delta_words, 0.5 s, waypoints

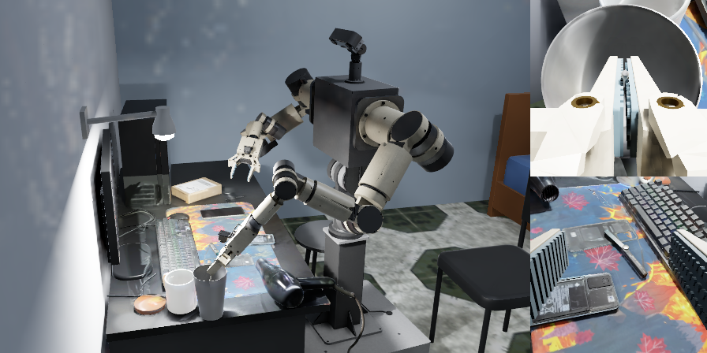R -87 657 1801, -22 45 -86, -97 -14 17, 54. L -139 729 1272, -61 79 11, 17 0 98, 1. Camera 871, 0 34 94, 100 0 0

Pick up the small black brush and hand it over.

R right 0 open 1 L up 13 tipaway 0 open 51
